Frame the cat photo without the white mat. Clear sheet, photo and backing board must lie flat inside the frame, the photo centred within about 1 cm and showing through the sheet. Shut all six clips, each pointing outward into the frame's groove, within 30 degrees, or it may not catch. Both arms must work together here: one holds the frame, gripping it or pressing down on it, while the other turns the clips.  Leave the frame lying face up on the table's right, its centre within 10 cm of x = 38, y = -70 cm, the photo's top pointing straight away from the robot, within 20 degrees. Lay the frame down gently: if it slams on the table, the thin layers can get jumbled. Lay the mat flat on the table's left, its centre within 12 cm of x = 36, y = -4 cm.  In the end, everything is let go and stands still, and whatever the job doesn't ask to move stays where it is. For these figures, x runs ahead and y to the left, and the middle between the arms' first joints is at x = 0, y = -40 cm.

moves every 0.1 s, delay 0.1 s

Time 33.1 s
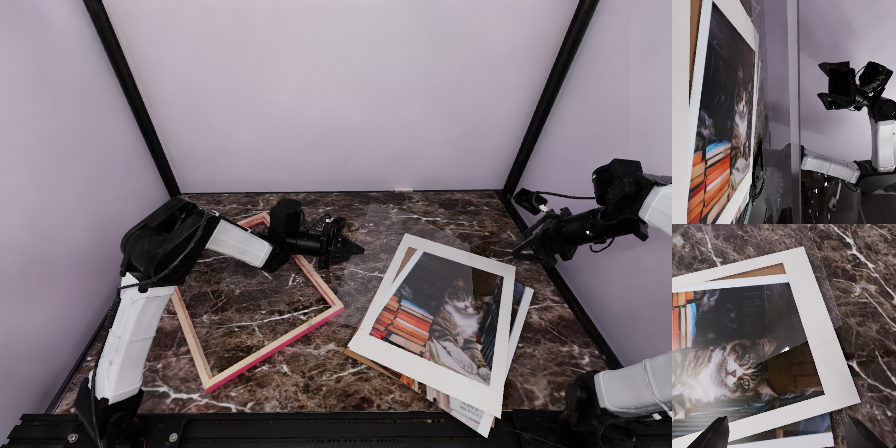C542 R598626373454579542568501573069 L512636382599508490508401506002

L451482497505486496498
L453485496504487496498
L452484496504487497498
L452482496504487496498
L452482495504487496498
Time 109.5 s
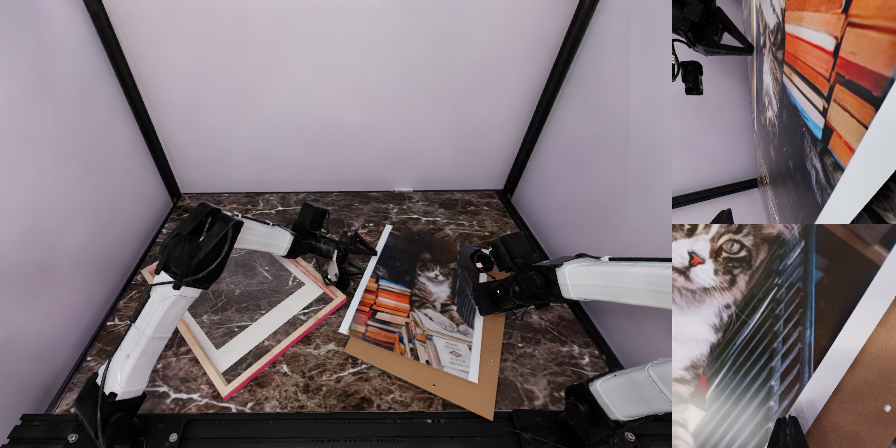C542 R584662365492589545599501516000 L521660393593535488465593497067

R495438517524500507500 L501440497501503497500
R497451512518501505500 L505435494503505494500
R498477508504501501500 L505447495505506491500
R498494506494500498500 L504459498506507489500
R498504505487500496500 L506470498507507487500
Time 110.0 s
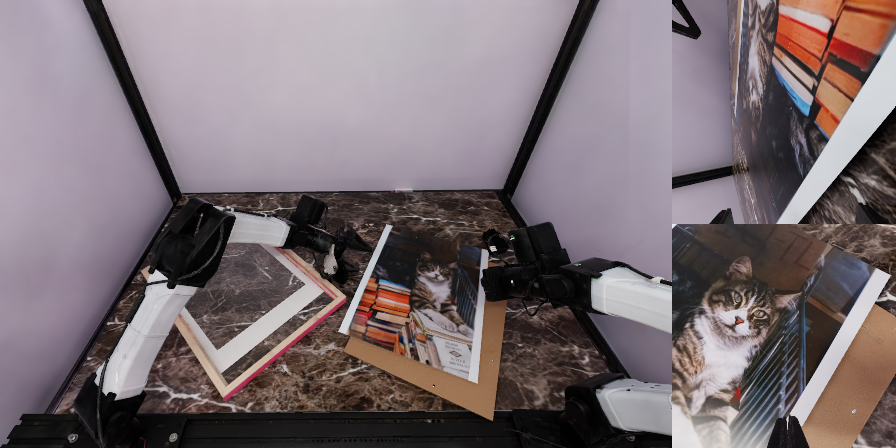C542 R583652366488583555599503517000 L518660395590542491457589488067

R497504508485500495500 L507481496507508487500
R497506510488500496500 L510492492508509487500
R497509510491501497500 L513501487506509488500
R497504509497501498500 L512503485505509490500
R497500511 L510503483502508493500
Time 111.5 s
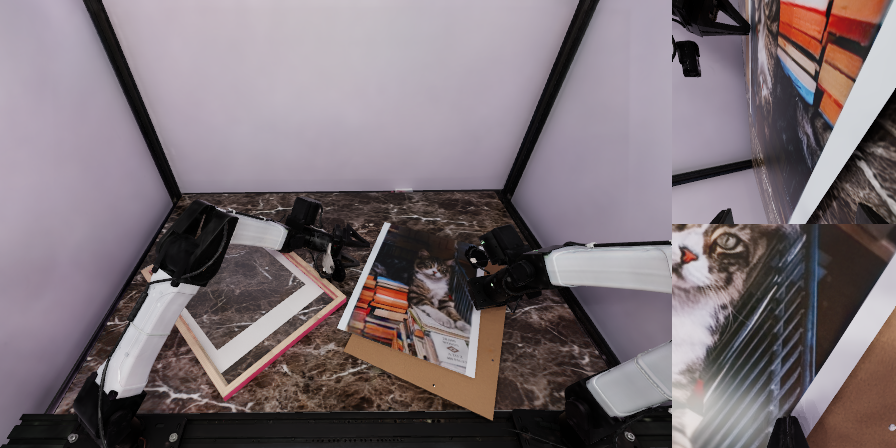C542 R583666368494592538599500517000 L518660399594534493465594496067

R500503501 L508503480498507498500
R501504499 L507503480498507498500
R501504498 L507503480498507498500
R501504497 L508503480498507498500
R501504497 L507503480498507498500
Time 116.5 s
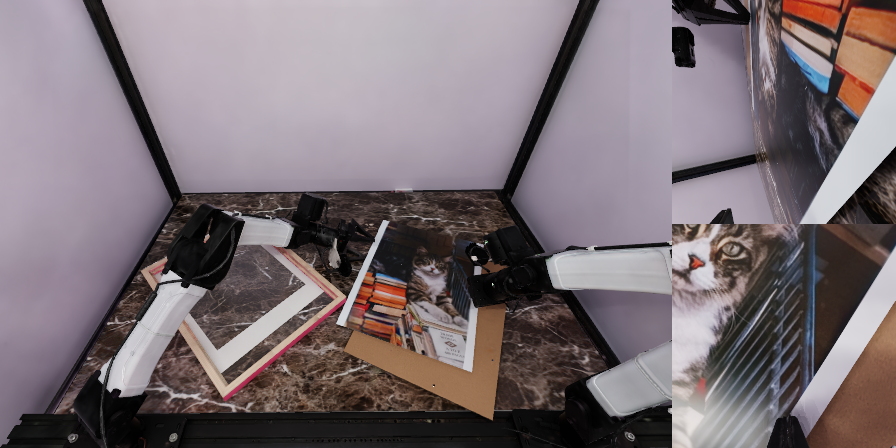C542 R583666370490590543599503517000 L522660405594533494467594499067

R509502493498500497500 L508500482494508498500
R508502493497500497500 L507500482495507498500
R507502492497501497500 L507500482496507498500
R507502492497501497500 L506500482496507498500
R507502493497501497500 L506500482496507498500
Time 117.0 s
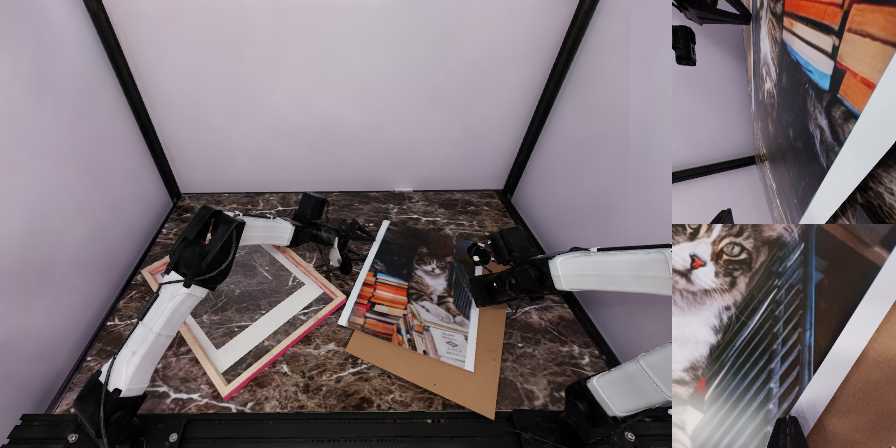C542 R583666370490590543598503518000 L522660405594533494467594498067

R507502494498501497500 L505500484496507498500
R506502494498501498500 L504500484496506498500
R505501495 L504500485496506498500
R503502496 L504500487497505499500
R502501497 L504500488497504499500
R501501498 L503500489498504499500
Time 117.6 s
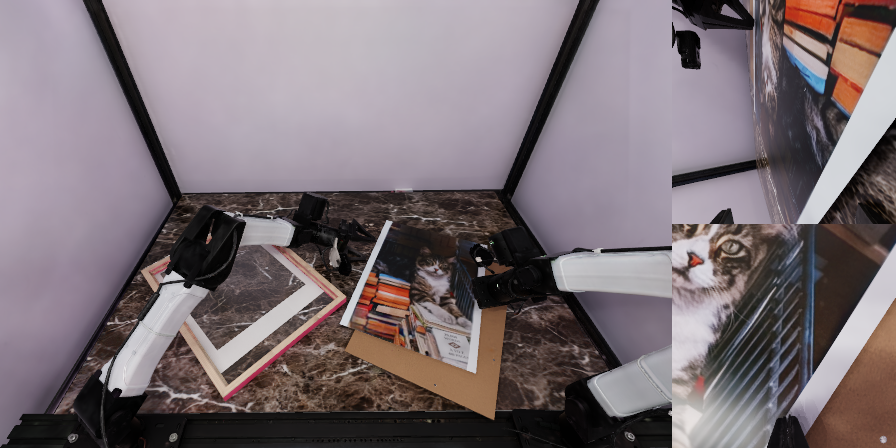C542 R585666369492590542599501517000 L522660404594532490468595497067

R500501499 L503500491498503500500
R500501499 L503500493
L503501494
L503500495
L503500497
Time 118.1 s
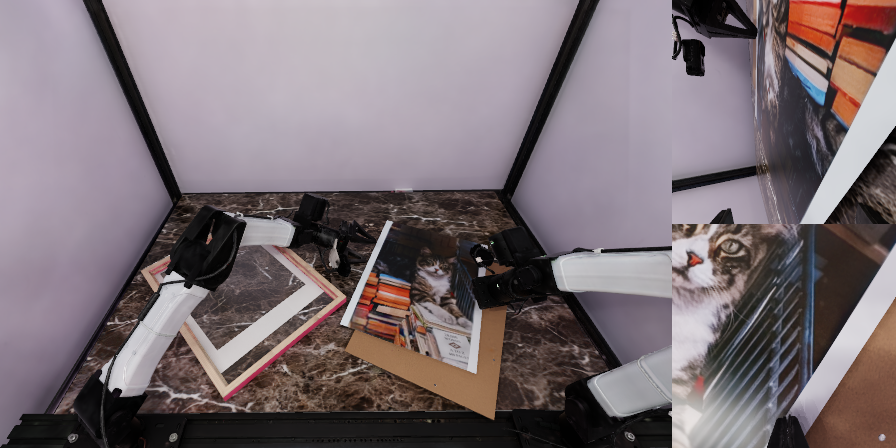C542 R585666369492590542599501517000 L522660402594531488468595496067

L502501498
L502501499
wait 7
L505501499
L508500498502500500500
L508501498
L509501499
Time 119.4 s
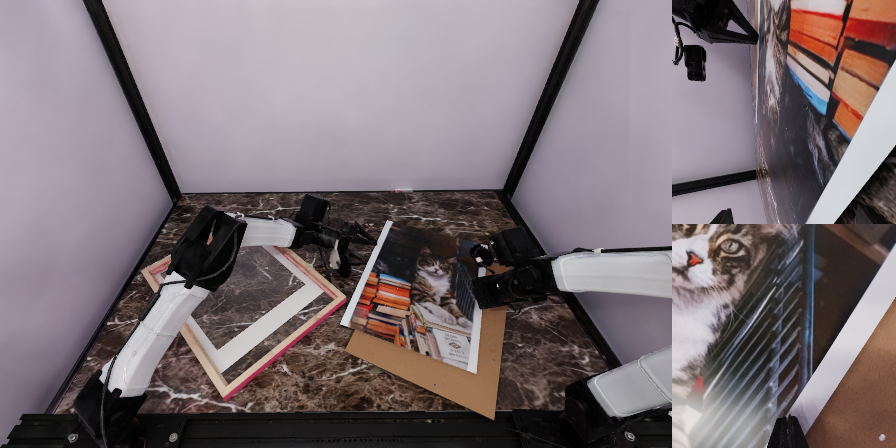C542 R585666369492590542599501517000 L524660400594531485469595496067

L509501502503499500500
L507500505503498500500
L509501505504498500500
L510501505504497500500
L509501506504497500500
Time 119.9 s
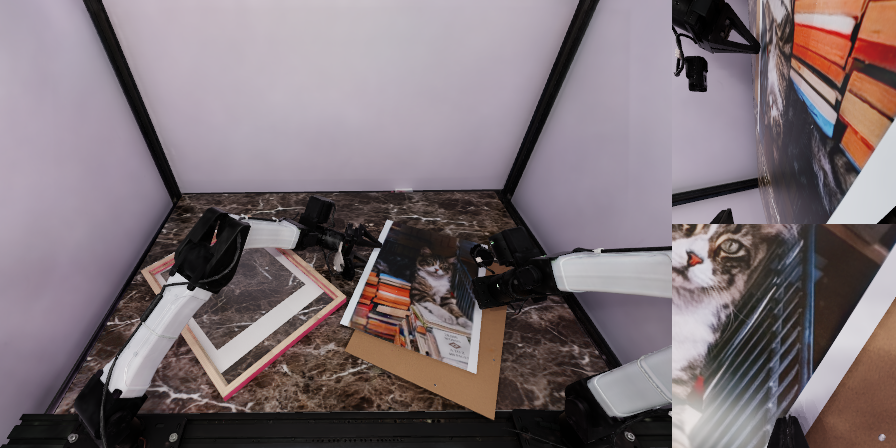C542 R585666369492590542599501517000 L526660398594530484469595497067

L507501507504497501500
L504501508504497501500
L502501509503496501500
L501501510503496501500
L501501510503496501500
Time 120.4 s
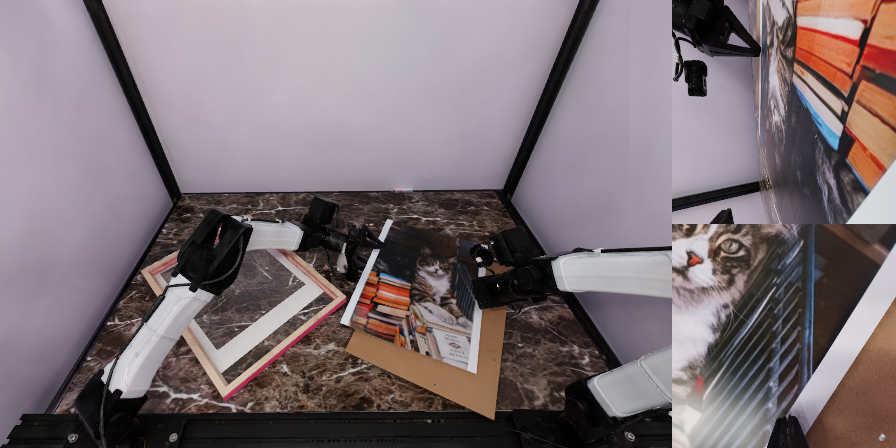C542 R585666369492590542599501517000 L528660397594530483469595498067

L501501510503496501500
L501501510503496501500
L501501510503496501500
L500501509503496500500
L500501509503496500500
L500501509503496500500
L500502509503496501500
L500501508503497501500
L500501508503497501500
L500501508503497500500
L500500509503497500500
L500500509503497500500
L500501508503497500500
L498498509505497498478
L495496509507498496478
L493491509509499494461
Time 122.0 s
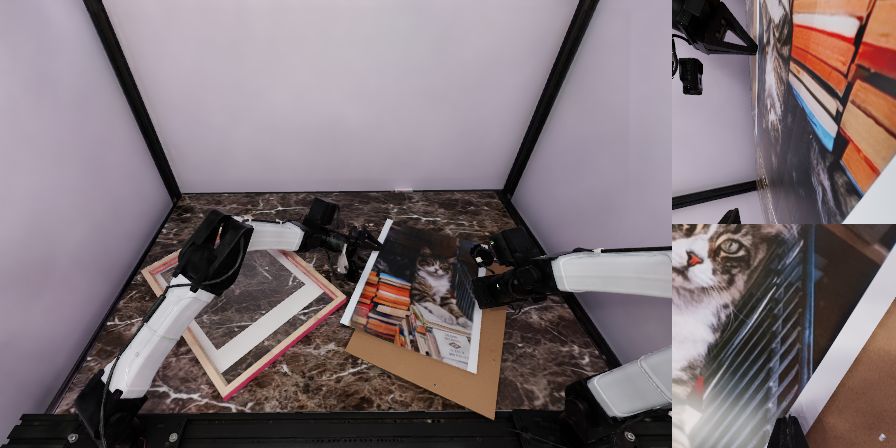C542 R585666369492590542599501517000 L528662397594532484467594497045

L492482510511500492475
L490478510511500491464
L488477511512500490478
R500486499 L489478511510500491490
R499471499 L489478512505499494500
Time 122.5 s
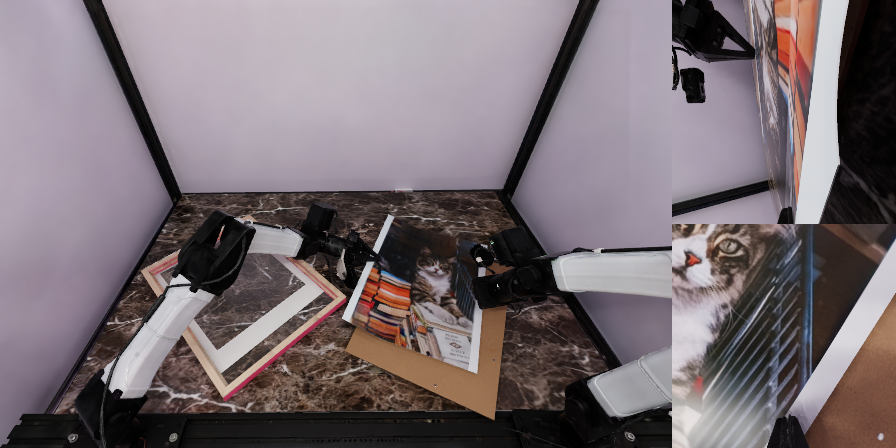C542 R585666369493591542599501516000 L528662397595527485474596507001

R499469500 L490479511503499496500
R496455507504500501500 L490480511502498496500
R493443518509499503500 L490481511502498497499
R490440528513499505500 L490481511502498497499
R499435526515499506500 L491464511501499494499
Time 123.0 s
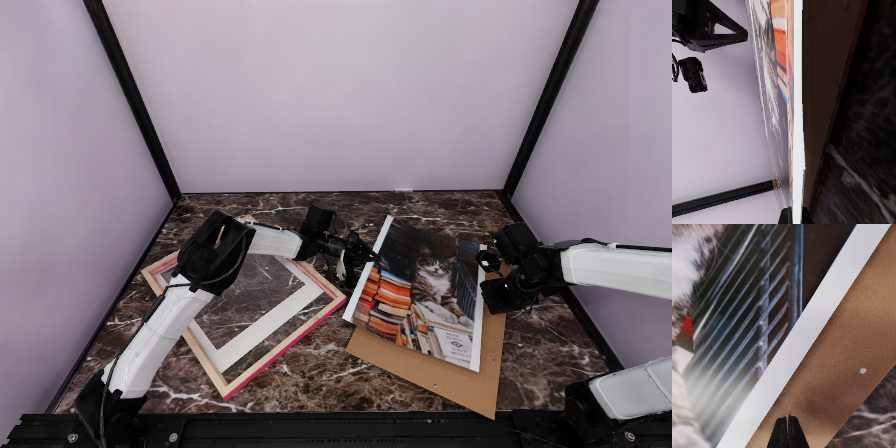C542 R588659361497596529599498516000 L528662396595526485475597507001

R510438518514499505500 L492448511500499492499
R521440512514499505500 L494435510500499490499
R523441511515498506500 L499424508501499489499
R512454515514496506500 L503429506505500488499
R505460517514494506500 L505427505509502487499
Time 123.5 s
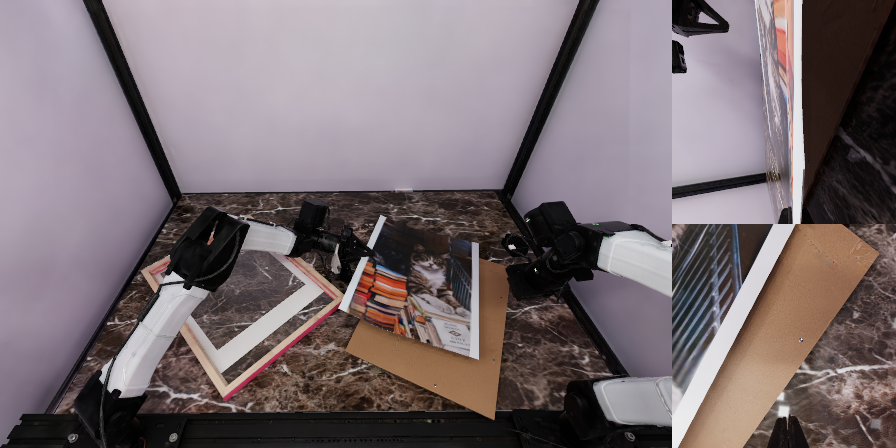C542 R600647357500596529599496511000 L524657398596524486475597494001

R507460517514493506500 L505422504510502486499
R504461521516495506500 L504429504511503486499
R509455522518495505500 L504422504512503485499
R501460525518494505500 L504427503514503486499
R506459524518495505500 L503425503514502485499
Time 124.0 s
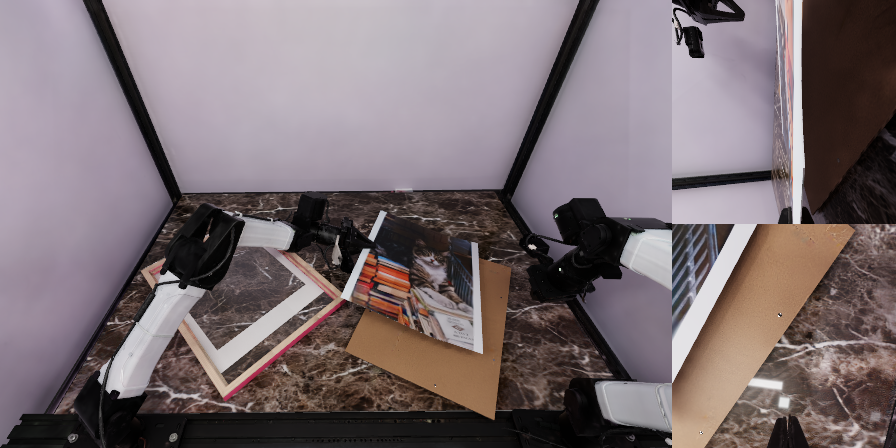C542 R605644353498597526599499512000 L525651398597521486478597489001

R504462525518496504500 L503426503515502486499
R501464527519496504500 L503424503514502485499
R496466530519495503500 L502425503514503486499
R494468531519495503500 L502426503514503486499
R495468532519496503500 L502427502515503486499
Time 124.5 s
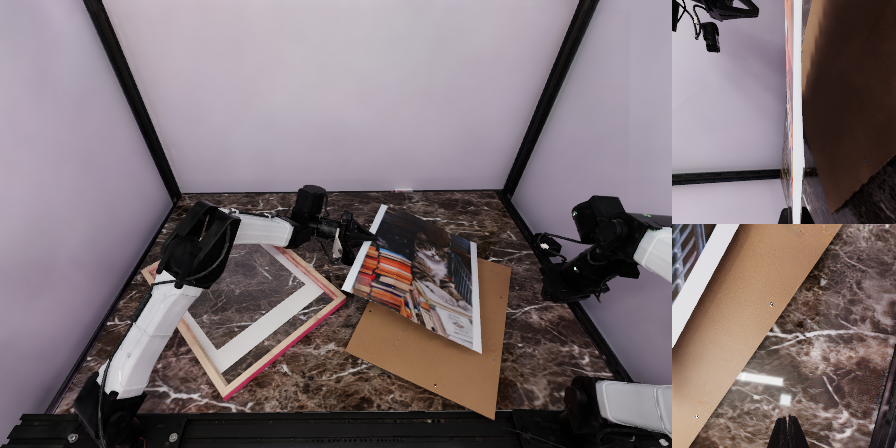C542 R607642351496597525599501514000 L525645399597518486481597487001

R495468533520497503500 L502426503516502486499
R495468533520498503500 L502428503517502486499
R496471531519498502500 L502428503517502486499
R498479526515499501500 L502429503517502486499
R500487520510499500500 L501429503517502486499
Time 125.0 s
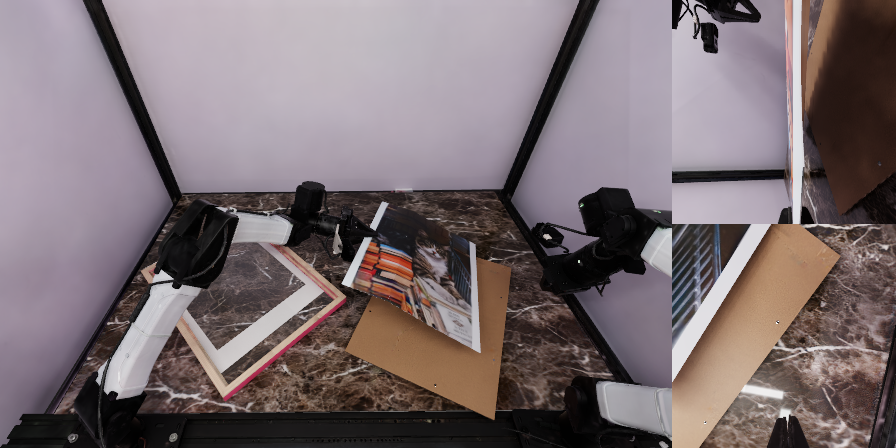C542 R606636356493593535599502516000 L525641399598516486482597486001

R501494515507500500500 L501429503517502486499
R501497510504500499500 L501430503517502486499
R501499506 L501431502517503486499
R501501502 L501433502518503487499
L501434502518502487499
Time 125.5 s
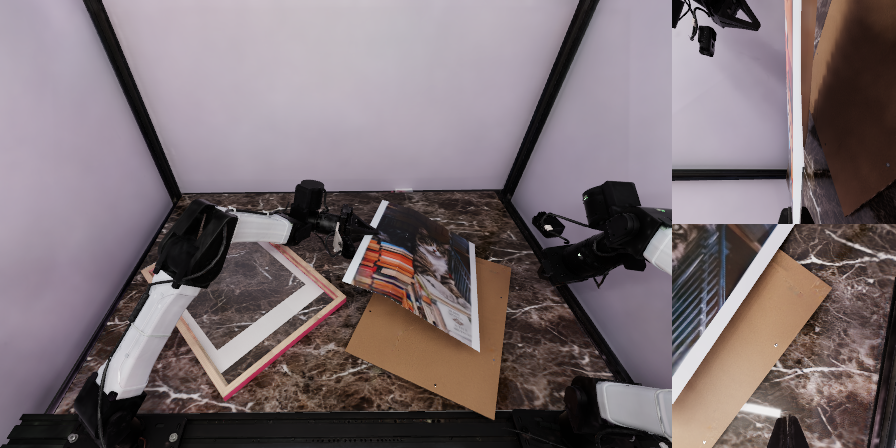C542 R606634360492591541599501517000 L526640399598514486483597485001

R500502499 L501435503518502487499
R500502499 L501435503518502487499
L501439503517502488499
R501501499 L500451502514501490499
L500473501509501494499
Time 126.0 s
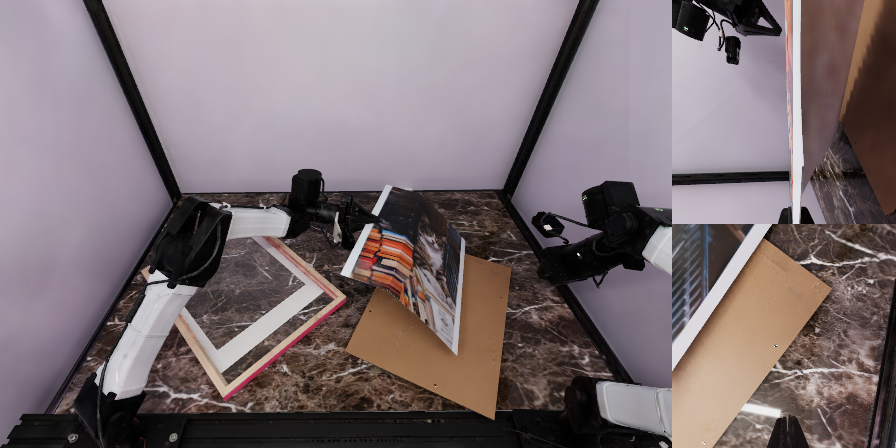C542 R606634360492591541599501517000 L526624400599507486493600497001

L500497501504500498499
L501512502
L501517502498499502499
L501517502498499502499
L501516502498499502499
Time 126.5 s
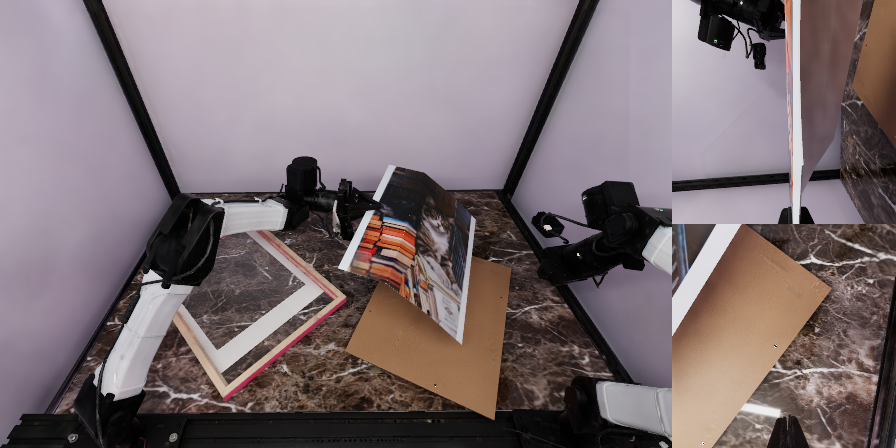C542 R606634360493591541599501517000 L526619399599504485497600503001

L501516502498499502499
L501516502498499502499
L501515502498499502499
L501511502
L500506501
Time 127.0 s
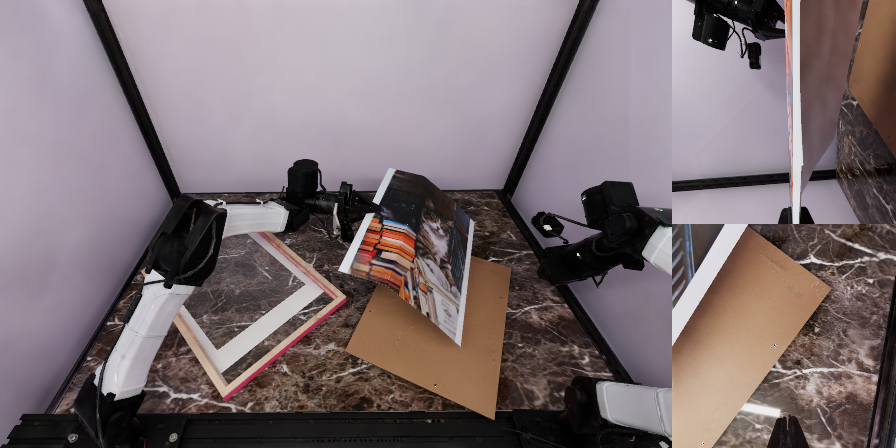C542 R606634360493591541599501516000 L526623400599505485495600502001

L500502500
hold
hold
L500498500
L500498499
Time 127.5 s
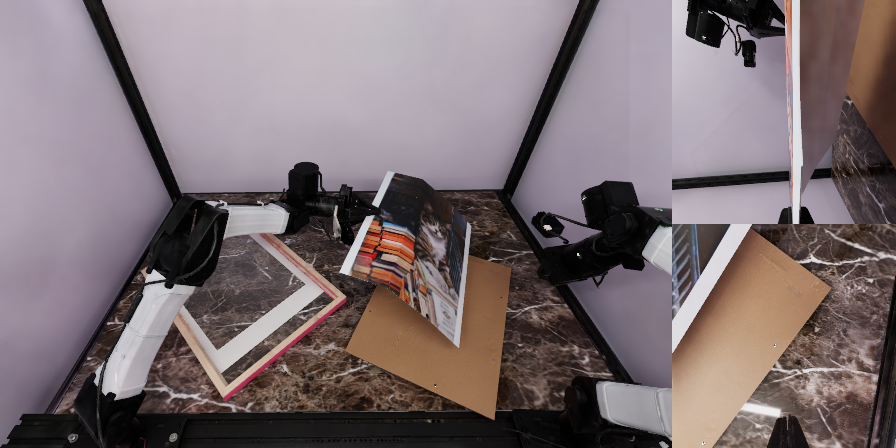C542 R606634360493591540599501516000 L526624400599505486495600501001

L500498499
L500498500
L500498499
L500498499
L500498499
R508494498503502501500 L494485495497499501499
R516488497506504501500 L489472490495499501499
R523482495509506501500 L484457486493498501499
R518483496509504501500 L486449489496498499499
R520479495511503501500 L483443492492496500499
R524476494512504502500 L481450495485494503499
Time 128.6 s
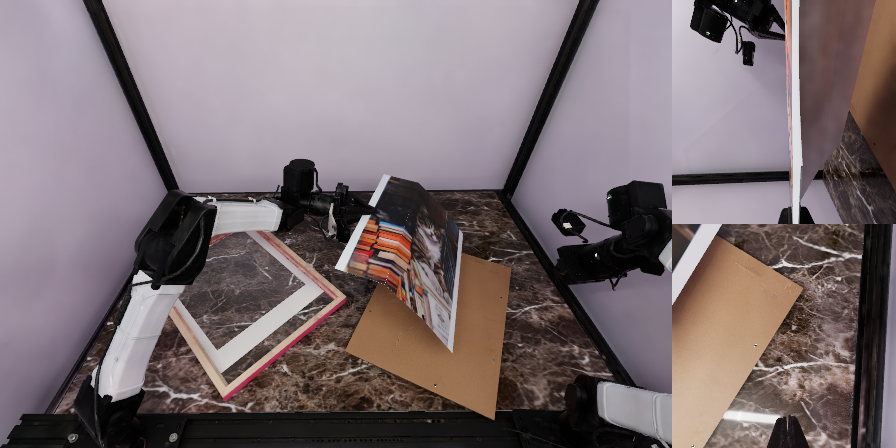C542 R613630358497588547600499507000 L522616396599507487493600495001

R532471493515506502500 L478463495477492506499
R533467493516506501500 L476467494474491508499
R519476496513501501500 L482475495479493506499
R505486500508497501500 L481477494479493505499
R495494502505494501500 L479480493477492505499
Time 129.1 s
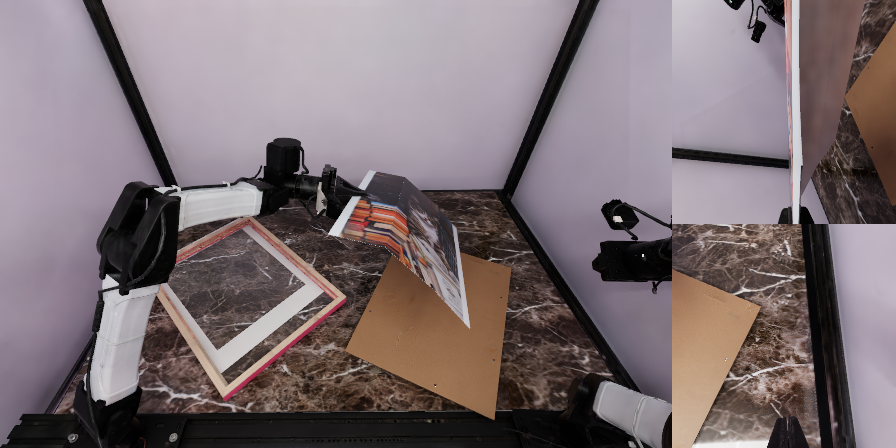C542 R626621356504581559600500494000 L516606395599511493487595472001

R494496502504495501500 L474482492473491506499
R496497502503496501500 L471478491473490505499
R497497501503496501500 L470476490473489504499
R498497501502497501500 L470479489472489504499
R499498500 L470485489472489503499
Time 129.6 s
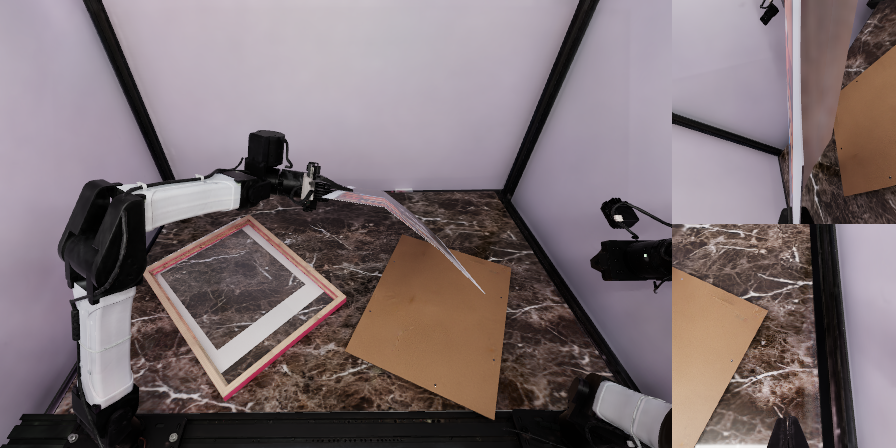C542 R625621356500580561600501498000 L506602392598518501486581443001

L470489489471489503499
L469493489471489502499
L469492489471489501499
L469492488472489500499
L469492487472488500499
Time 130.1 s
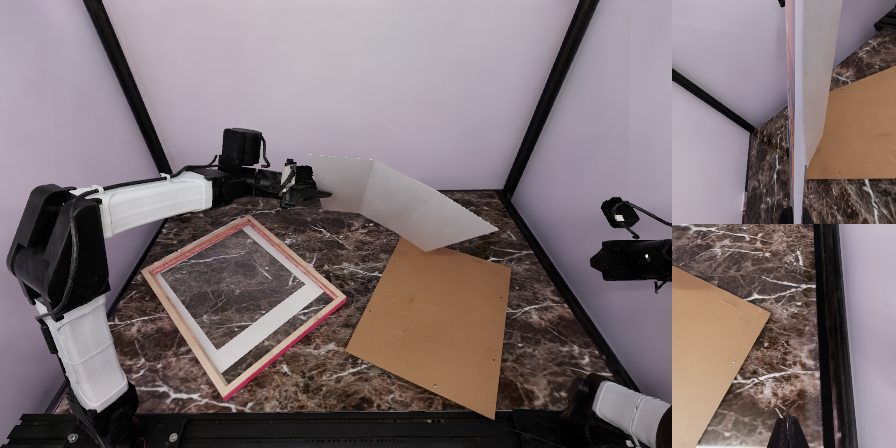C542 R624621356499579561600501499000 L495601388597524508492557418001

L469492487472488499499
L469492487472488498499
L468493487472488497499
L468494487472488496499
L469495487473488495499
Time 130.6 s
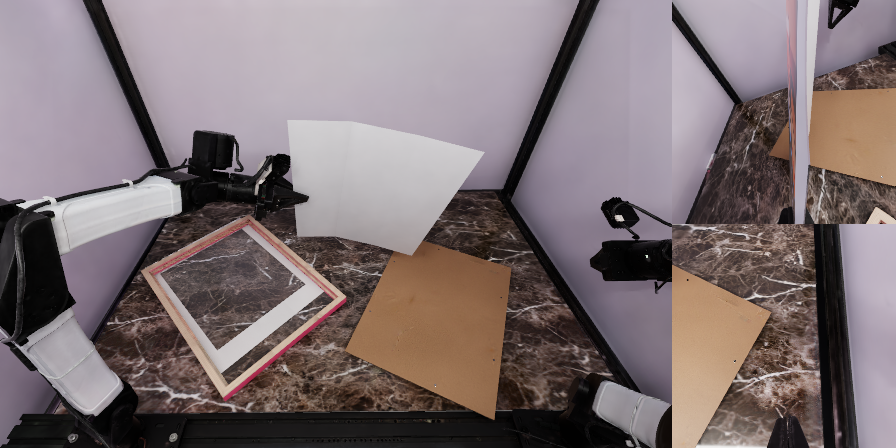C542 R624621356499579561600502499000 L482600384595527515507528404001

L470494486473489495499
L470493486473489494499
L470492486473490493499
L470493484473490492499
L472492483473491491499
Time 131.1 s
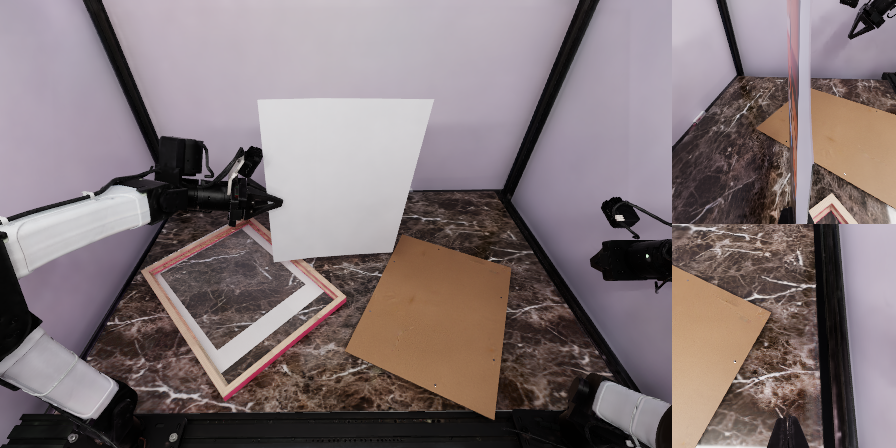C542 R624620356499579561600502499000 L469600381593529524526497403001

L473492482473492490499
L474490482473492488499
L474491481473492488499
L474491481473493487499
L475490481474493487499
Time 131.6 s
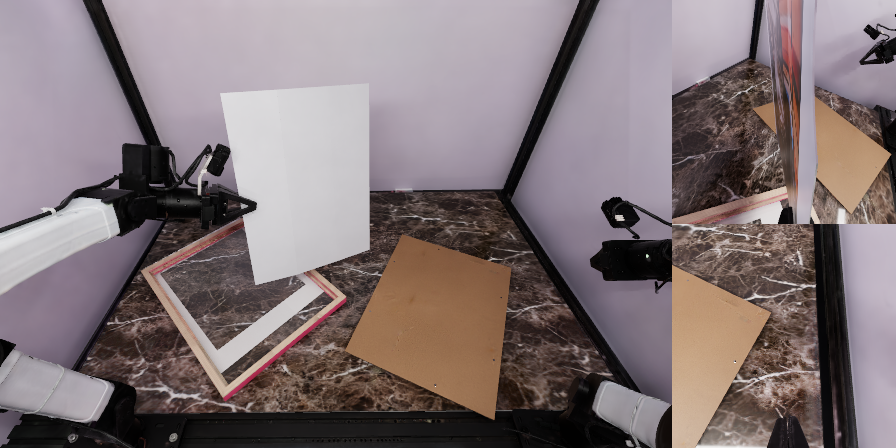C542 R624620356499579561600502499000 L457599377591528531539465415001

L476490482474493486499
L477492482474494486499
L478492482474494485499
L478494482474494485499
L479495482474494485499
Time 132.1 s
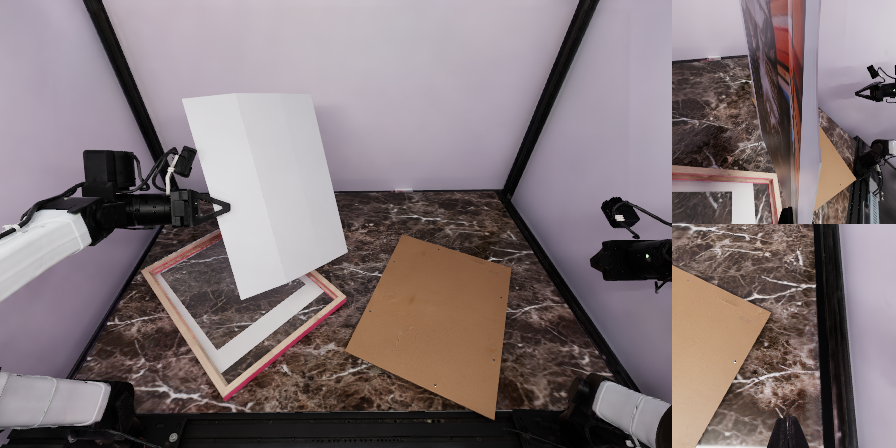C542 R624620356499579561600502499000 L446598374589525537544438436001

L480495482475495484499
L480495483475495483499
L481498483475495482499
L482499483476495482499
L484502484476495482499
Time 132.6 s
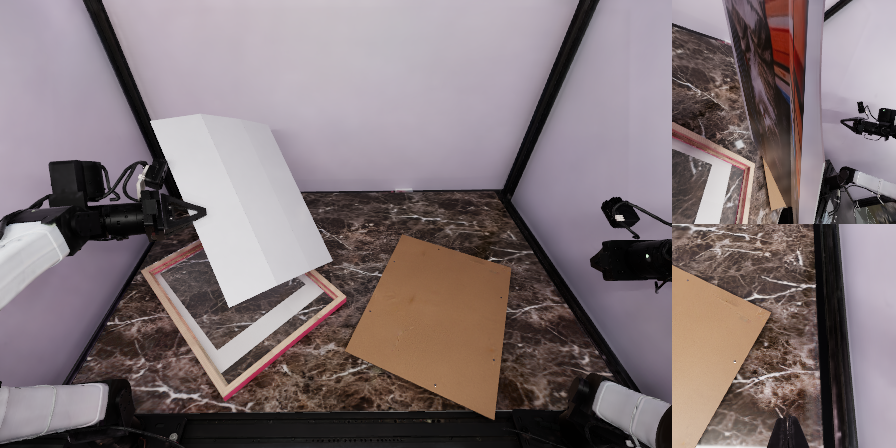C542 R624620356499579561600501499000 L435598370587522544540416464001

L484503484477496481499
L485506485477496480499
L486509486478496479499
L490519487481497481499
L493525489485499483499
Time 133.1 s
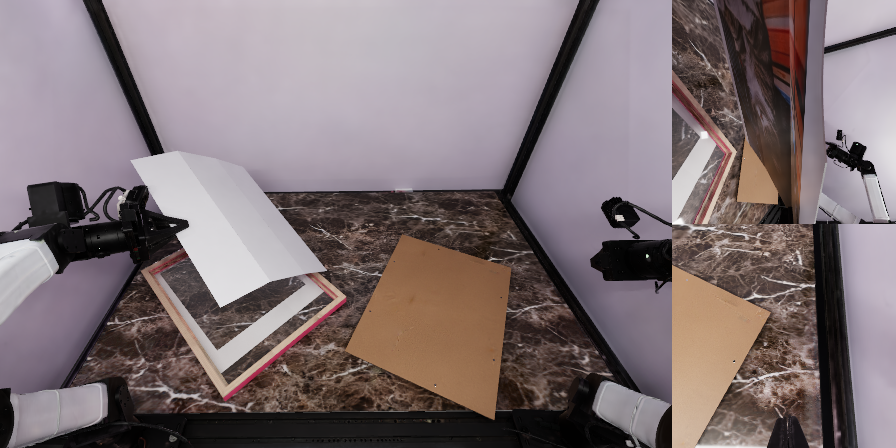C542 R624620356500579561600501499000 L427605367585519550524403495001

L495527492490500485499
L497514496496501489499
L498509498499502492499
L498505499502503494499
L497508498502503494499
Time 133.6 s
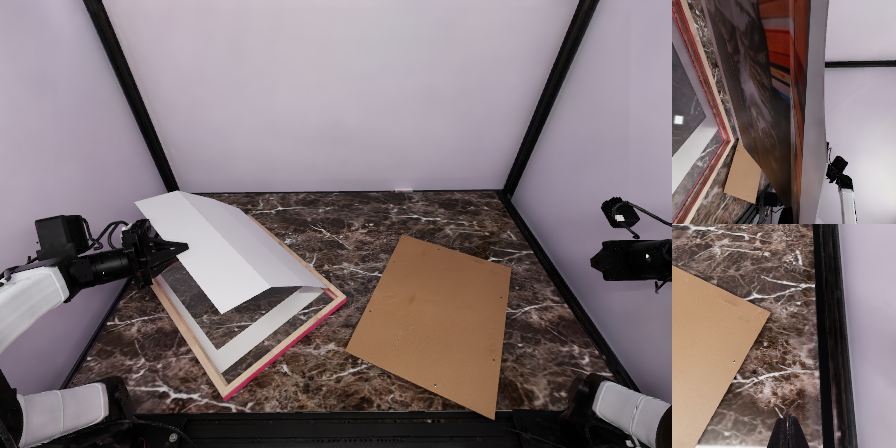C542 R624620356500579561600501499000 L425615365584516552513401509001

L497511497501502494499
L498507497502502495499
L499503497503503496499
L500501498503503496499
L500501498502503496499
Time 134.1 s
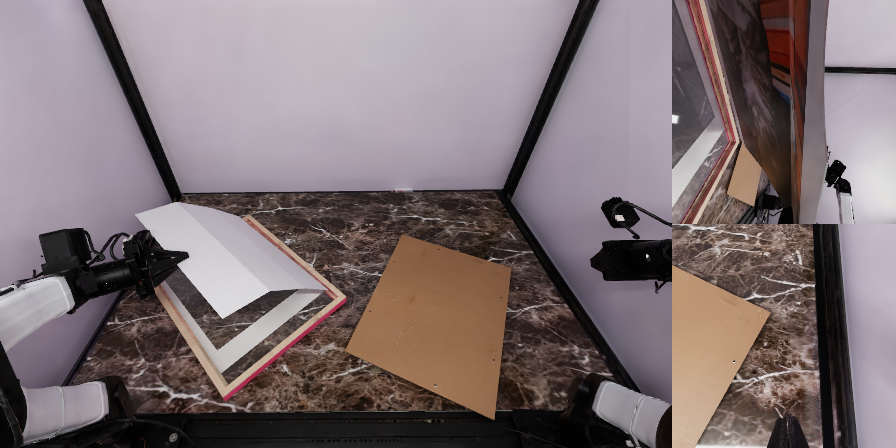C542 R624620356500579561600501499000 L424621365583515553510401512001

L500502497502503496499
L500502497502503496499
L501500497502504496499
L502497497503504496499
L502494497503504497499
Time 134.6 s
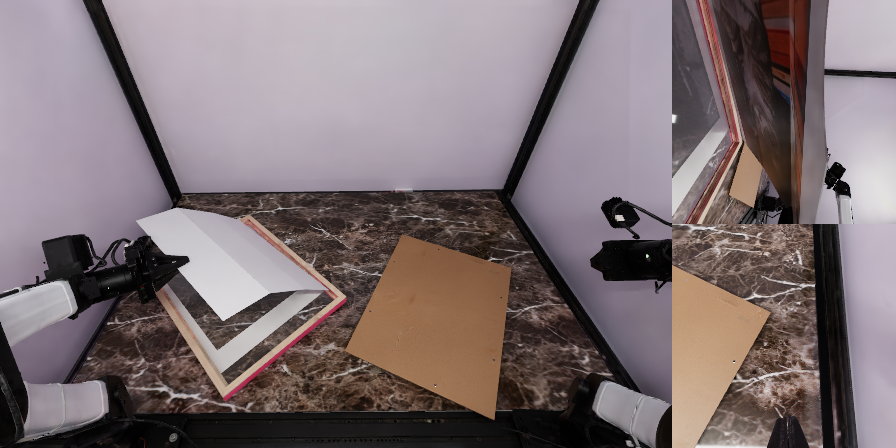C542 R624621356500579561600501499000 L423624364583514554508401514001

L502493497504504497499
L502493497503504497499
L502493497503504497499
L502495497502504497499
L501496498502503498499
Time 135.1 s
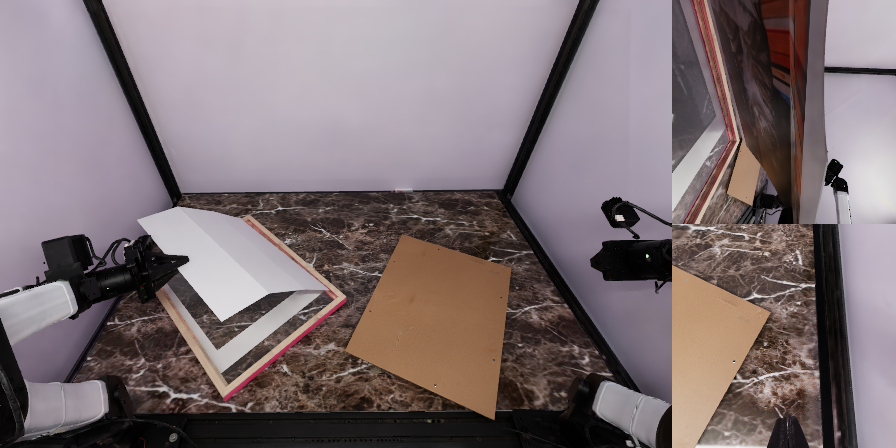C542 R624620356500579561600501499000 L423623364585512552506401512001

L500497499
L500497500
L500498501
L500499502
L499499502
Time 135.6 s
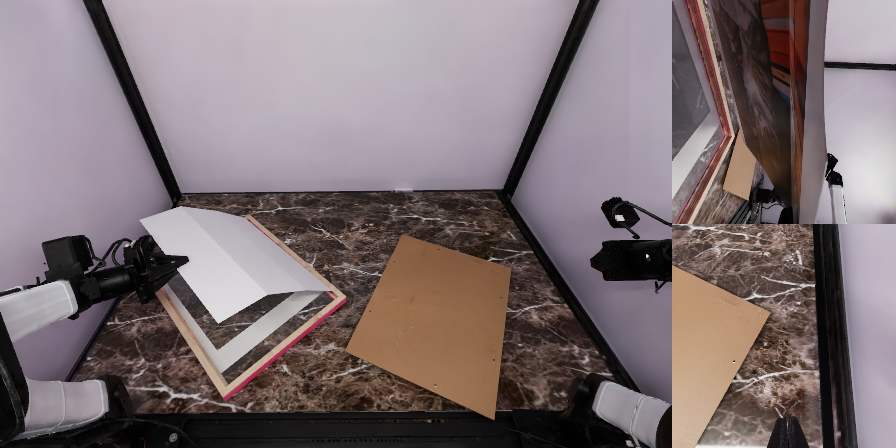C542 R624620356500579561600501499000 L424623363586510551505401511001

hold
hold
hold
hold
hold
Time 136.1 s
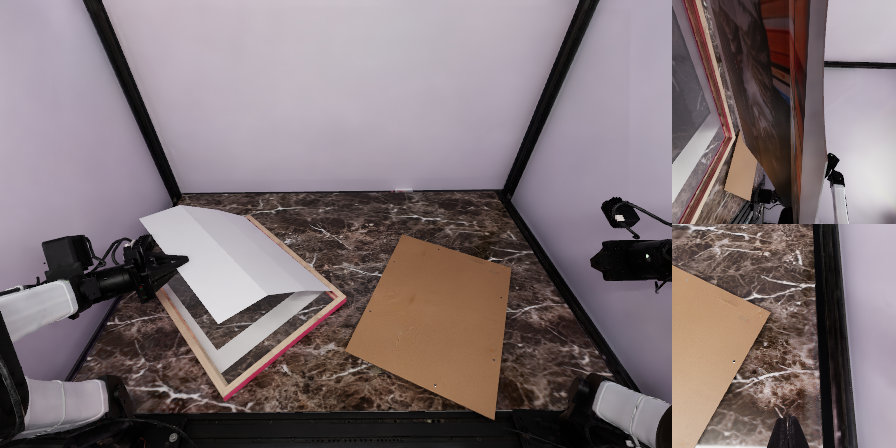C542 R624620356500579561600501499000 L423623364586510551506401510001

hold
hold
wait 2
L499509497
L498518493500499501499
L499526494
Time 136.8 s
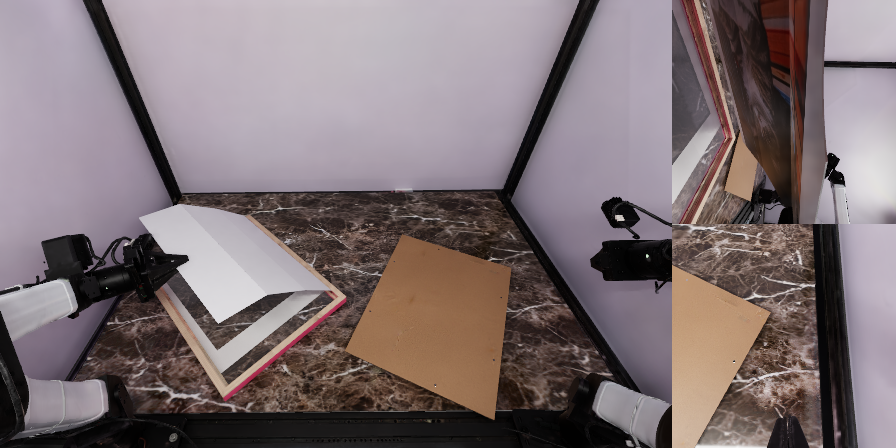C542 R624620356500579561600501499000 L423623364586510551506401509001

L500533493
L501538492
L498537493499500502499
L494535492500500505499
L493535489499500506499
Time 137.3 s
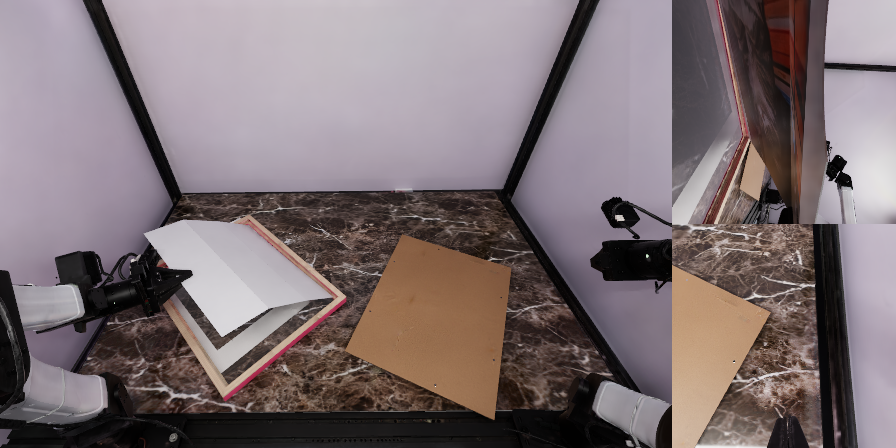C542 R624620356500579561600501499000 L422636362585512551506401513001

L493534488498500507499
L494535486497500507499
L497535486496501507499
L499534488496501507499
L501524491497501506499
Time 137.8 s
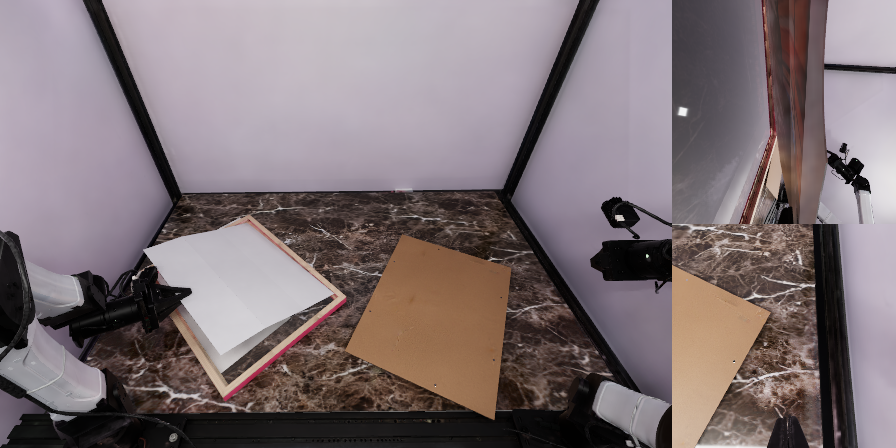C542 R624620356500579561600501499000 L419648360584519551512402517001

L501521493497501506499
L501520494497500505499
L501522494496500504499
L502518494496500503499
L503517493496500502499
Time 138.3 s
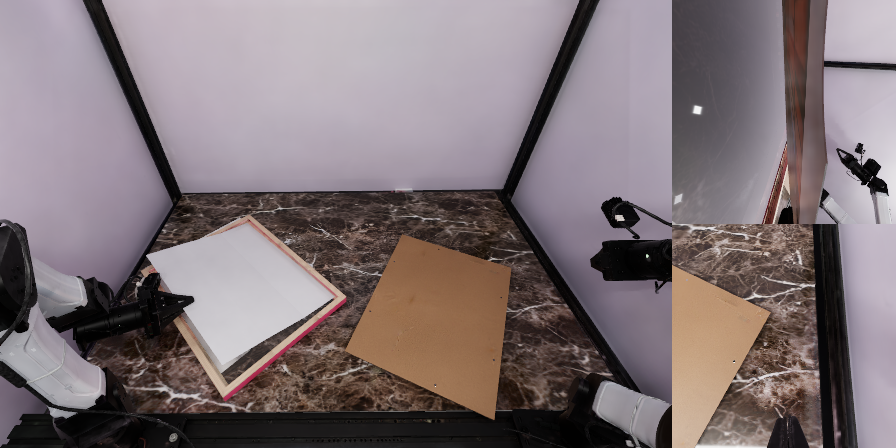C542 R624620356500579561600501499000 L419653360584524550517403517001

L504516493496500502499
L504517493496500501499
L504517493495500502499
L504517493495499502499
L504515493495499501499
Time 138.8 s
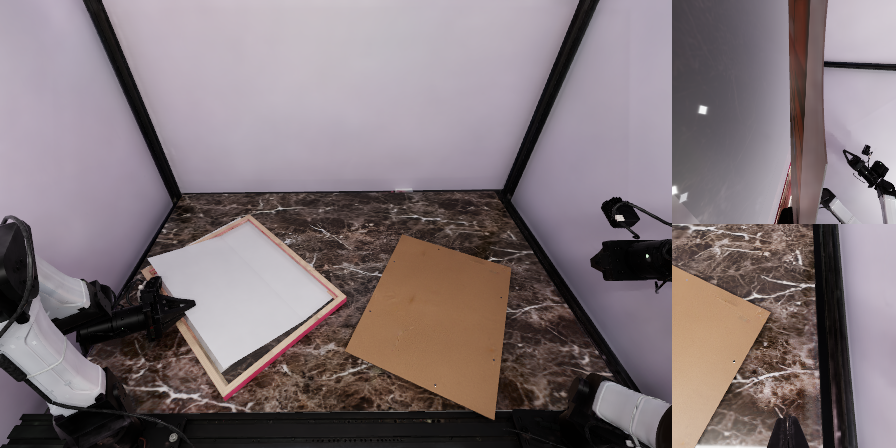C542 R624620356500579561600501499000 L418657360583526550519404518001

L504512493496499501499
L504510494496500500499
L504507494496500500499
L504507494496500500499
L504506493496500500499
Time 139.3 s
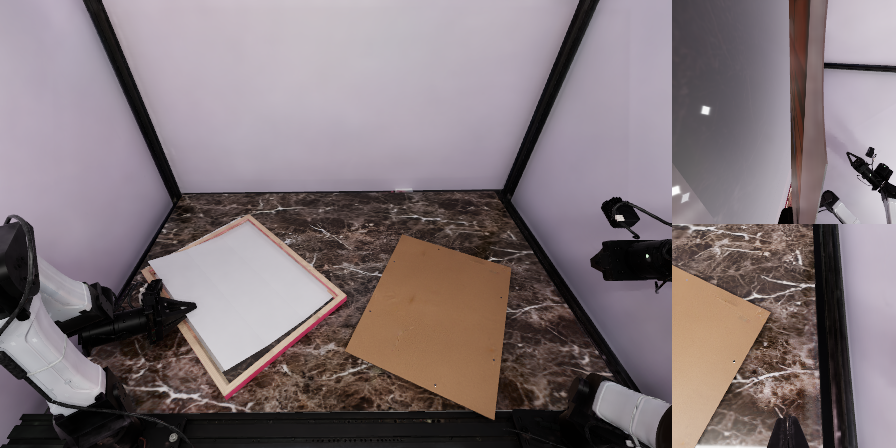C542 R624620356500579561600501499000 L418658359582527550520404519001

L504506493496500500499
L504505494496500500499
L504504495
L503502497
L502500498
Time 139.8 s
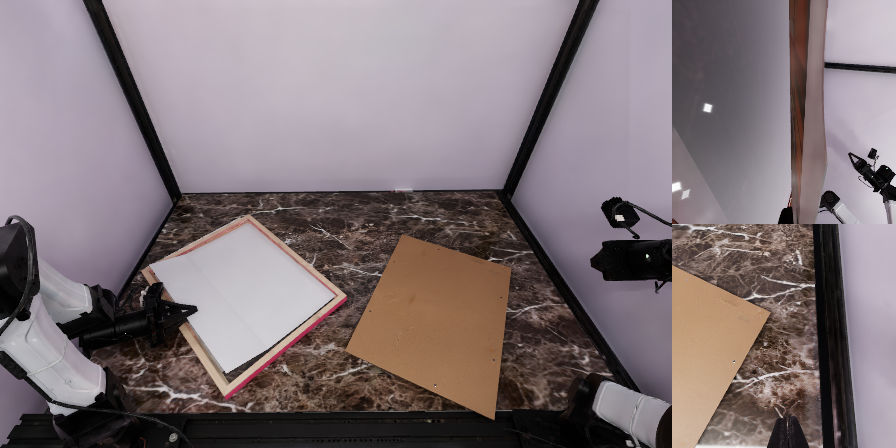C542 R624620356500579561600501499000 L419660358582529549520405522001

hold
hold
hold
R489511499498499499500 L501498500500500500514
R479522499496497499500 L501497500500500500509
R471530498495496499500 L501496500500500500507
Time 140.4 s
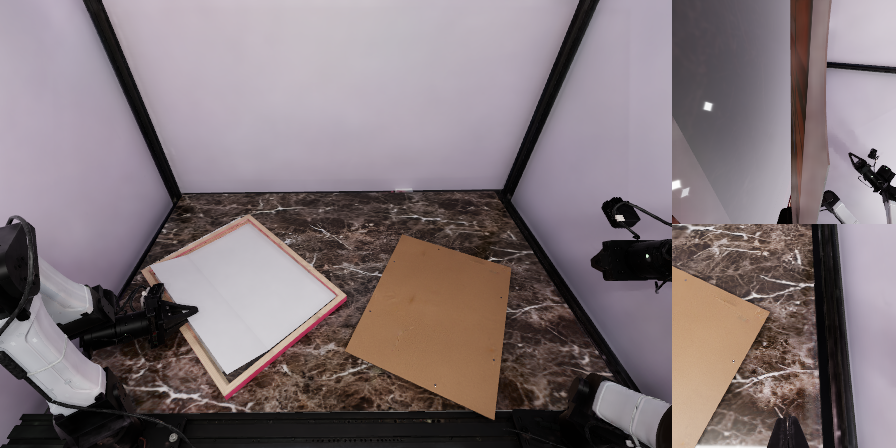C542 R623621356500580561600501500000 L419660358582529549520405523012

R468537496493496499500 L500495501497500504511
R471538496493498499500 L501494501493500507512
R473537497493499498500 L501493502491500510508
R474537498493500498500 L500495503489499511505
R474537498494500498500 L498498504487498512505
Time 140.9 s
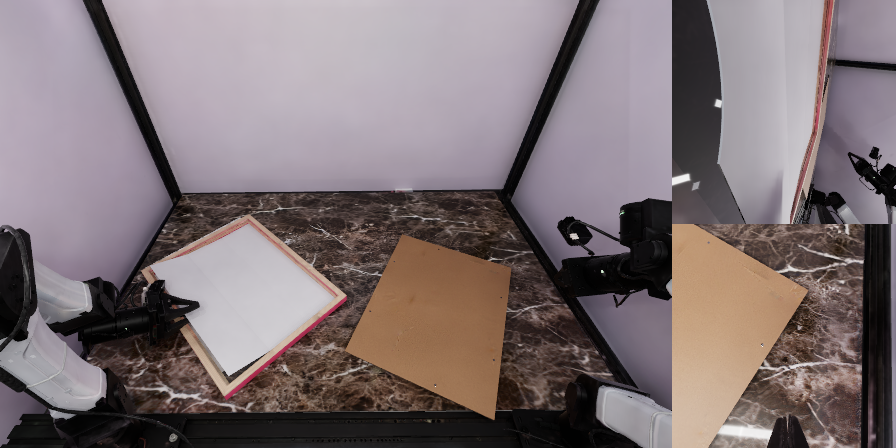C542 R608634354494585552600501509000 L421657357580538546528408527024

R475536498494500498500 L496500504486498512500
R475537498494500498500 L495501504486498512500
R474537499494500498500 L495501505486498513500
R474537499494500498500 L495502504486498513500
R475540499494500498500 L495501504490498510500
